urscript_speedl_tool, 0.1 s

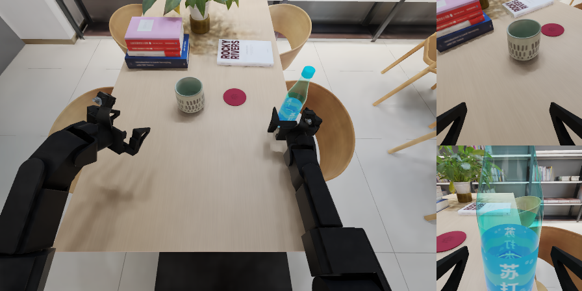R 231 482 401, 1 -2 100, 100 1 -1, 99. L -236 430 317, 35 52 78, 87 12 -48, 99. Base. Camera 558, 0 87 49, 100 0 0

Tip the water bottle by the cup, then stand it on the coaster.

speedl(in_tool([-0.012, 0.002, 0.070, 0.00, 0.00, 0.00]), a=5) # right
rq_move(2) # right
speedl(in_tool([0.000, 0.000, 0.000, 0.00, 0.00, 0.00]), a=5) # left
rq_move(2) # left
set_base([0.000, 0.000, 0.00])
